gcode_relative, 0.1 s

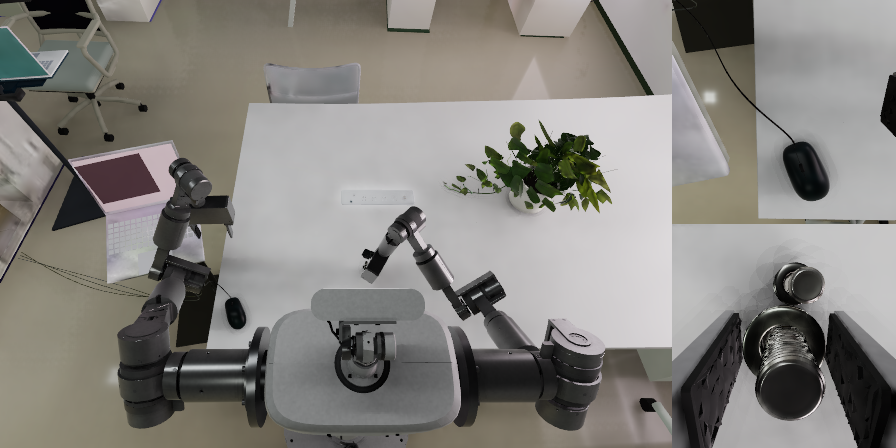R 427 -83 40, 11 14 -98, 86 -50 2, 35. L 474 428 209, 0 1 -100, 3 -100 -1, 94. Camera -126 45 1249, 52 0 -85, 0 -100 0

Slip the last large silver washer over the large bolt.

T1 G91 G1 X0.4 Y0.3 Z-1.6 A0.0 B0.0 C0.0 S0.0
